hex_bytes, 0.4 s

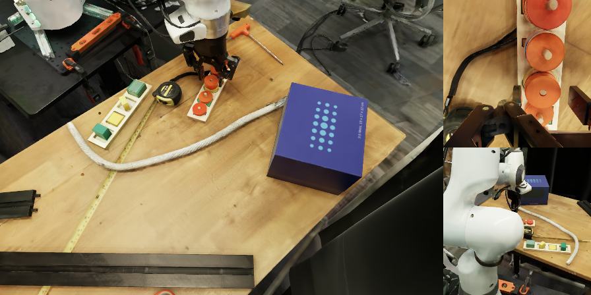R -24 595 501, 0 100 1, 92 0 -39, 48. Camera 644, 0 89 45, 100 0 0

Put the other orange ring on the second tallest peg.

70B8087418047FE7F7550
